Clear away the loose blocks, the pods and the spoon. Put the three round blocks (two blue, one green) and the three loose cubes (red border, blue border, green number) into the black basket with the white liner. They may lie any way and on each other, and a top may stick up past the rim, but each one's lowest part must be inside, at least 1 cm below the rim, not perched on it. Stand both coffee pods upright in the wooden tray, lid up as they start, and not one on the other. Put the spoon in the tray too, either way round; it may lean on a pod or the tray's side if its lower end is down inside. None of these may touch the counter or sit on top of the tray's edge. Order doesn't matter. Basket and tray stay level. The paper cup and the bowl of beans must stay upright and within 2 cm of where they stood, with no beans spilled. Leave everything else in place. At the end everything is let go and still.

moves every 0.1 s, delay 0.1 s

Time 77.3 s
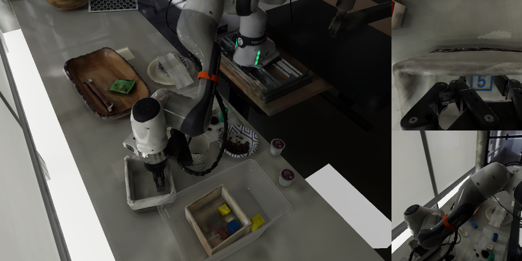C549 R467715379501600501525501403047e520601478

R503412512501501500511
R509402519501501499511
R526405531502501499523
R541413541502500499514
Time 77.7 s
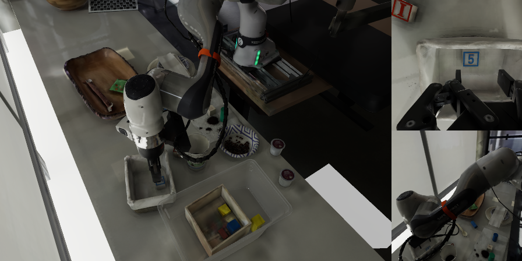C549 R467694378500600500524500403058e522591481

R562433549502500499519
R577449554502501500511
R589467553
R595479547
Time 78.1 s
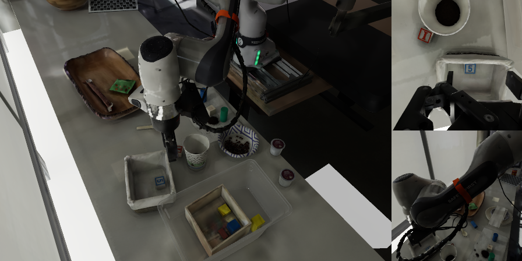C549 R481675385501600501526501403077e530573489

R597490540
R596496535
R593500530
R590502526499502502500
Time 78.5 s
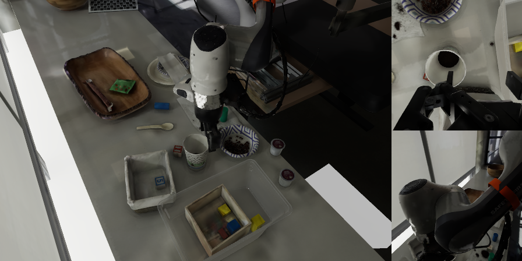C549 R506673390502600502526501403077e539562496

R587505521499502502500
R585508517499502503500
R581514509499502503500
R578520503499502503500
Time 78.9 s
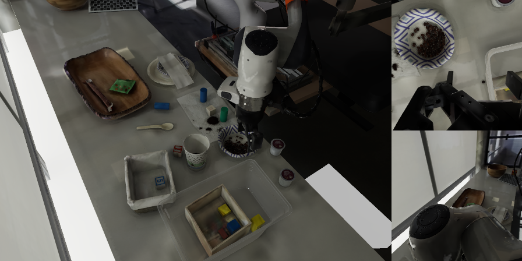C549 R539678393504600503526502403077e548559498

R571528494498502504500
R566536485498501504500
R554537481498501503500
R544534477499501502500
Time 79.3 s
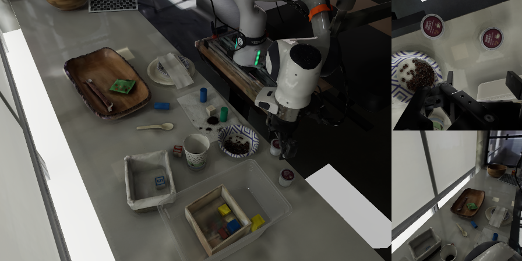C549 R562687391503600503525502403077e554562494

R529525477499502502500
R520517478498502502500
R510507484498501503500
R504500490498501503500
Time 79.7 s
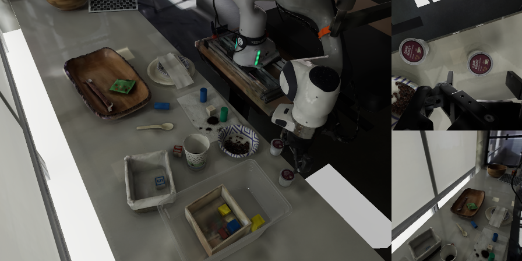C549 R573696386503600503525503403077e557569486

R500495494498501503500
R499493497498501502500
R499493499498501502500
R499493500498501502500
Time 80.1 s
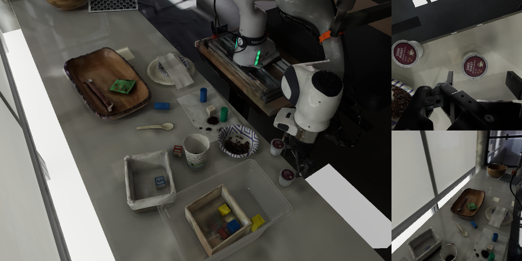C549 R574697384503600503525502403077e557571484

R499494500
R500494501
R501494502
R500495503
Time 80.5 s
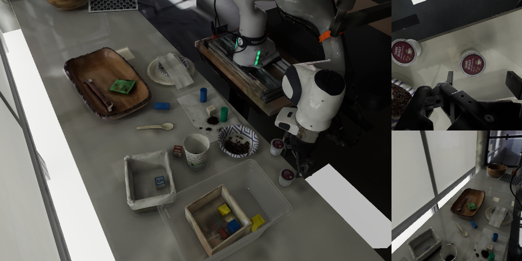C549 R573697383501600502524501403077e558570484

R499497504
R498500505
R499501505
R500501504
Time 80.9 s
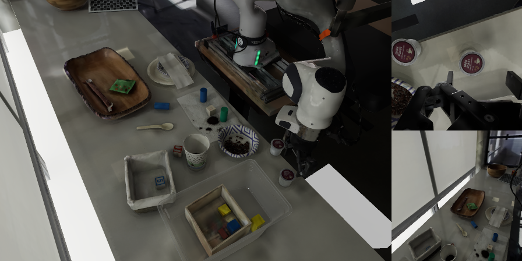C549 R573696383501600501524501403077e557570485

R501501502
hold
hold
hold
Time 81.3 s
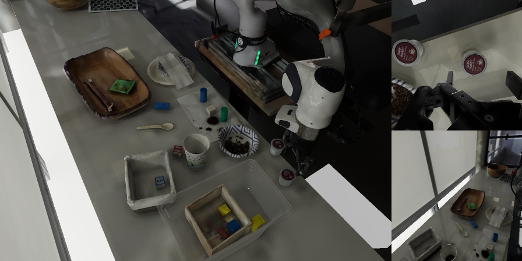C549 R573696384501600501524501403077e557569485

hold
R499507498
R499515498
R499531497
R498545495
R498550494
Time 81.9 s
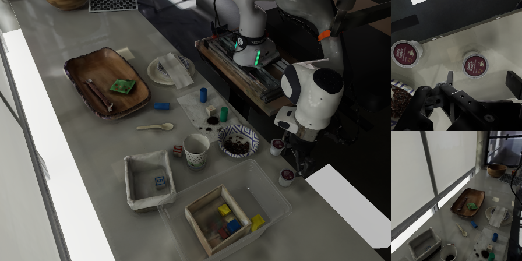C549 R574697384501600501524501403077e557570485

R497549493
R497538492
R498527491
R498516489
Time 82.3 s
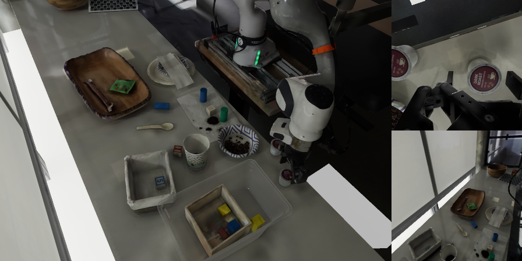C549 R573710386502600501525501403077e557575480

R498510489
R498507489
R498507489
R498508490500501502460
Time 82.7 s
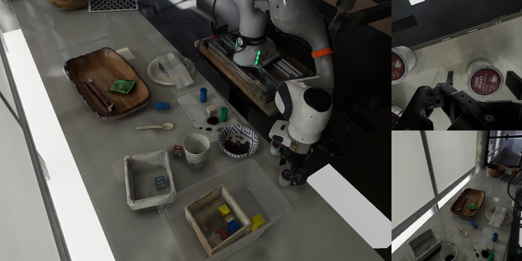C549 R574713385503600501525501403077e557577479

R498508490500501502460
R499508492500500502460
R500506494501500501460
R500503497501500501460
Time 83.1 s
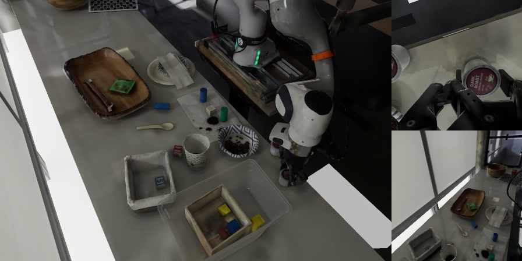C549 R573714383501600501524500403053e557578478

R499501500501500500460
R499501503501500500460
R499501504501500500460
R499501504
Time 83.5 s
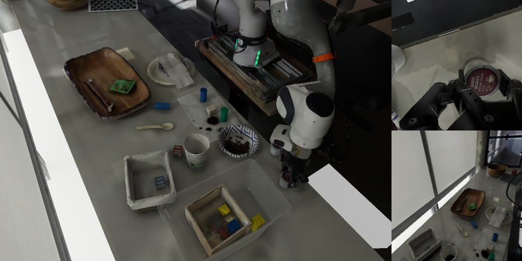C549 R573714382501600500524500403049e558579477

R499501504
R497491505
R496481506
R485461513
R476441520
R461427530499502499490
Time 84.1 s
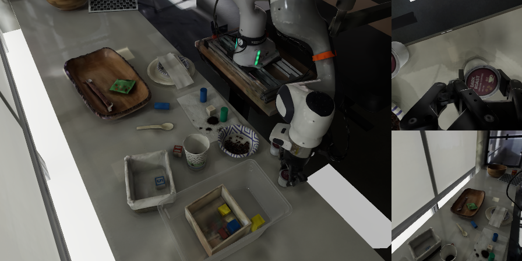C549 R571712383500600502523502403049e557577479

R451421541499503499490
R443425549500505498490
R440431554500506497490
R435442553499507497490
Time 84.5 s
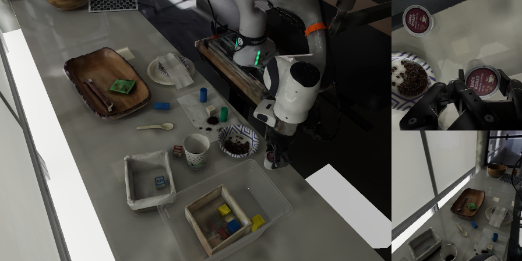C549 R558695388498600502519502402049e553566489

R432451550499508497490
R428462546499509498490
R427470542499509498490
R427480541498510497490
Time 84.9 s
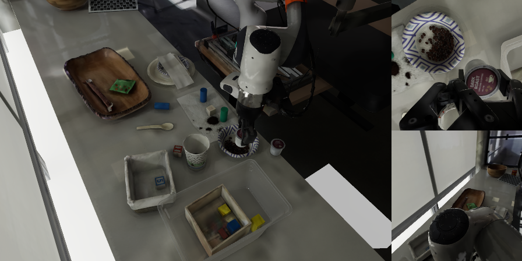C549 R531679401498600503508503400049e548556503

R428486541498511497490
R431492546498511497490
R433494549498512497490
R438496554497512497490
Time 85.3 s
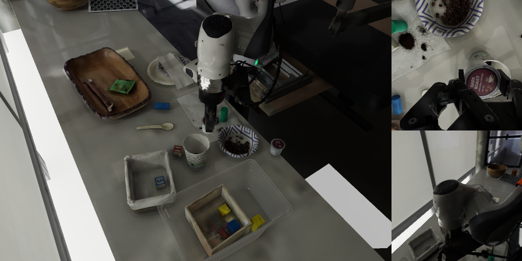C549 R505677412499600504494504400049e544554509

R441496557496512498490
R445497560496512498490
R447498562495512499490
R448499562495512499490
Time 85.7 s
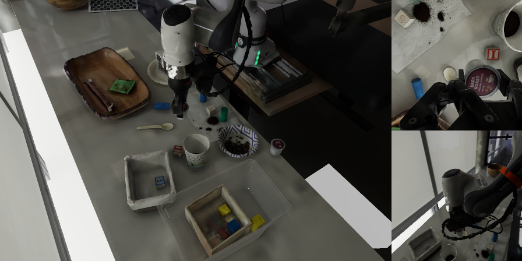C549 R483678430500600506480506402049e539552514

R448500563494512499490
R448500562494511499490
R447501560494511500490
R444502557495510500490
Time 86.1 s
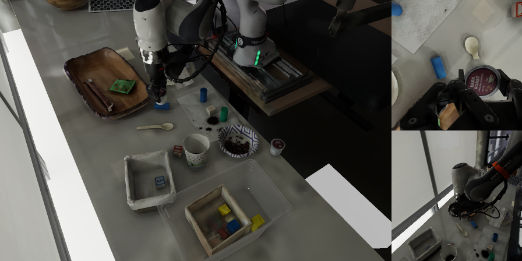C549 R466680447501600505468505406049e536551518

R441503554495510500490
R436510547495509500490
R430516541495509501490
R435531529495507501490
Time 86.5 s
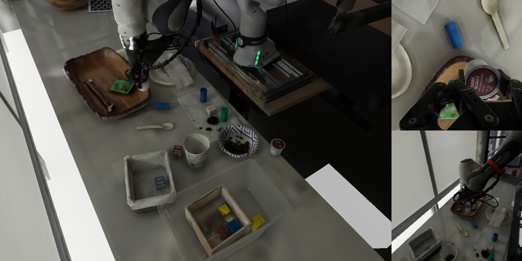C549 R446682469502600504455504411049e530553521

R441545520495506502490
R460555505496504501490
R475560495496502501490
R486552489496501501490
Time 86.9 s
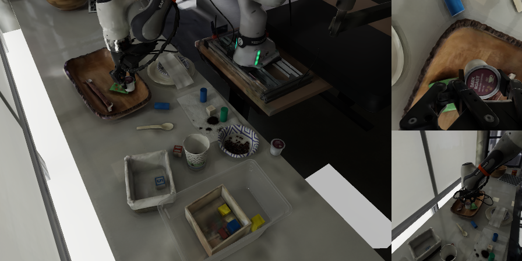C549 R431694479502600502448503415049e520559516

R491542487496500501490
R492528489496499502490
R492518491495499502490
R493510493495499502490
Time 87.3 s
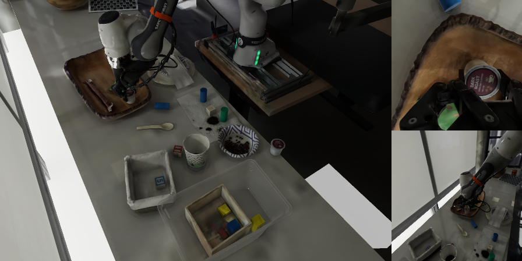C549 R430708477502600503447504415049e513567510

R494506493495499501490
R496505496496499501490
R497505499497499501490
R497503498497499501490
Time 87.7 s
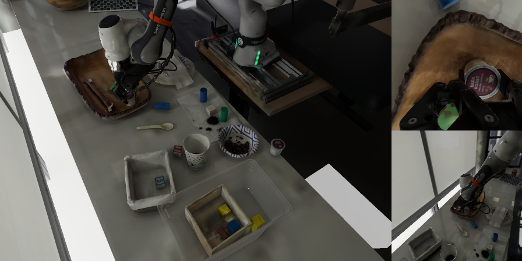C549 R429711477502600503448504415049e512569509

R497502498497499501490
R497502498497499501490
R497502498497499501490
R497502498497499501490
R498502498497499501490
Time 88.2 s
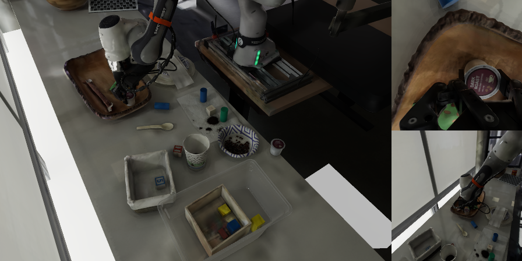C549 R429711478502600503448504415049e512569509

R499502498
R501502498
R502502499
R503502499
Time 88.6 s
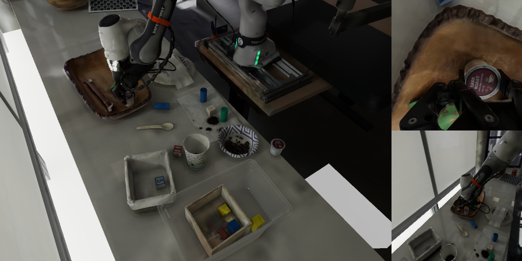C549 R428711477501600501449501414049e511569510

R503502500
R503502500
R503501500500500499521
R503501500500500499521
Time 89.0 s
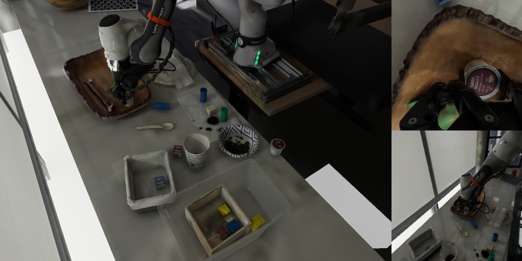C549 R428711477501600500449501414049e511569510

R503501500500500499521
R502499500500500500514
R501487499500500500506
R501477499
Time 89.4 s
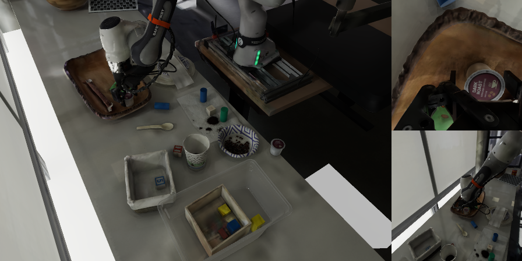C549 R429713477502600501449502414070e510570509

R513457495500502500500
R526439492500503500500
R552436490501507499495
R574440490502510499495
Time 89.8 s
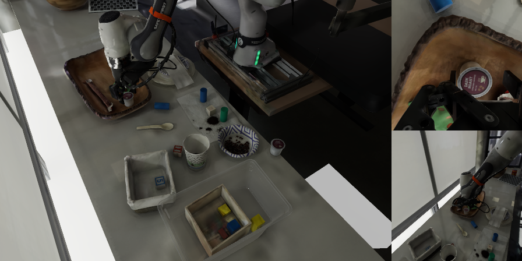C549 R430705474501600499448499415070e515566511

R591458493502514499490
R600473497502516499494
R601486502502517499494
R597494505502518500500
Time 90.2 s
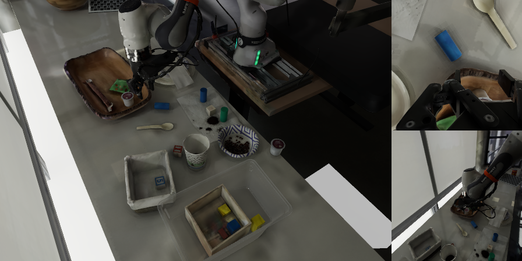C549 R453695467502600499438501422059e529555517

R594499507501518501500
R593502506501518502500
R593503504500517502500
R593503502500516501500
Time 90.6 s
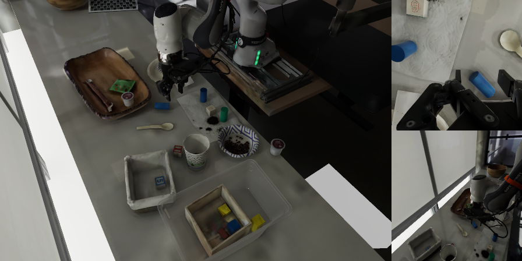C549 R477697466503600500427502432058e538549522

R584501501499513501500
R574499501499511501500
R554497502499507502500
R539495503500505502500
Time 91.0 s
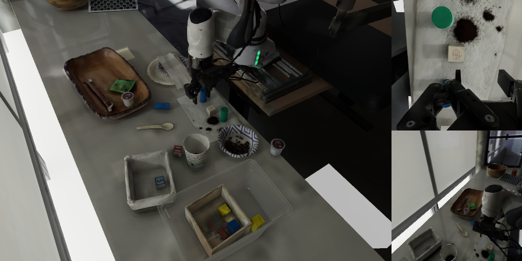C549 R503700465503600500418502442058e545547526

R521494504500503502500
R510493504
R504493503
R503493503
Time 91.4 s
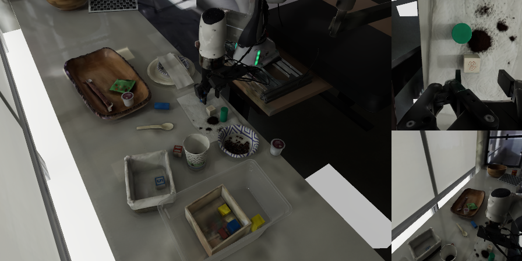C549 R512700465502600500417502445058e548546528

R503494503
R503494503
R503495503
R502496502
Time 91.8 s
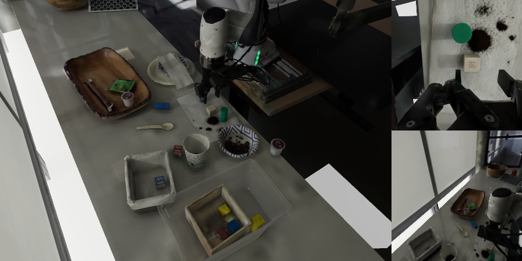C549 R512700465501600500416501445058e548546529

R501497502
hold
hold
hold
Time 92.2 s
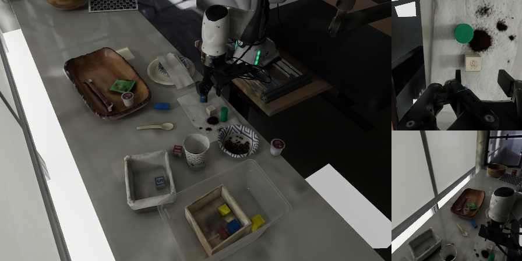C549 R513699465501600499416500446058e549545531

hold
hold
hold
hold
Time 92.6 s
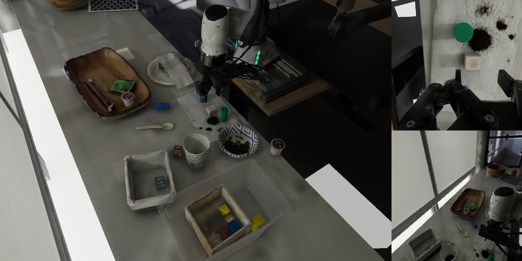C549 R513699465501600499416500446058e549545531

hold
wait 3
R499508498
R499516498
R498531497
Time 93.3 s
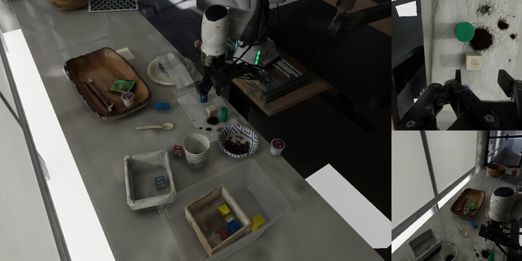C549 R513699466501600500416501446058e549545531

R497544495
R497548494
R498548493
R498538492
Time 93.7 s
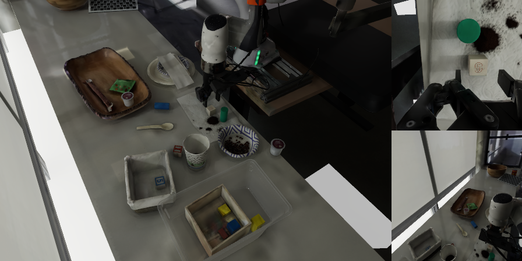C549 R513708467501600501416501446058e545548521

R499528491
R499518492
R498511492
R498507493
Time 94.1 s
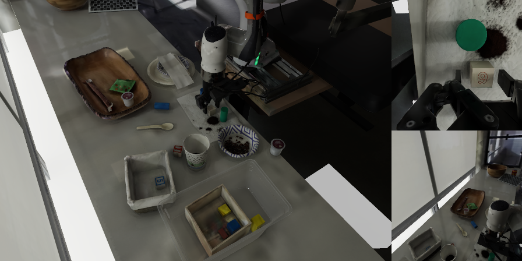C549 R513716466501600502416502446058e542552512

R499505494
R499504495497500500460
R499504495497500499460
R499504495498500499460
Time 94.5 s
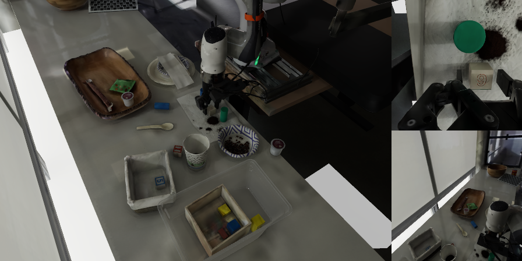C549 R513716466501600501416502445050e541553511

R499504497498500500460
R499503498499500500464
R500502499500500500471
R501502500500500500471
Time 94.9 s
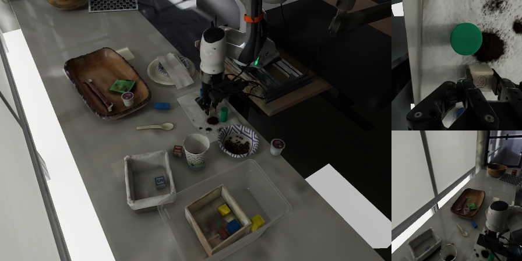C549 R512717465501600500416501445030e540553510

R501502500500500500471
R501502500
R501502500
R500493500
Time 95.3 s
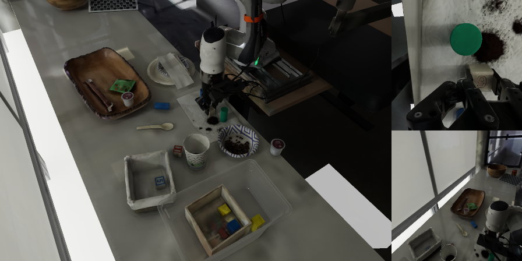C549 R512717465501600499416501445030e541553511

R500483499
R494462489501497500490
R488442480502495500490
R477432464502489501490
R469431453503486502490
R463441446504481503490
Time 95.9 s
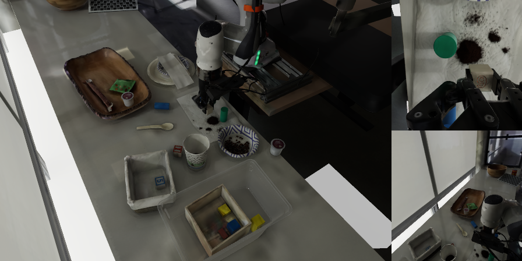C549 R508705456501600500420501440030e543550517

R459453443505478504490
R457465441506476505490
R455474439507474506490
R454481438507472506490
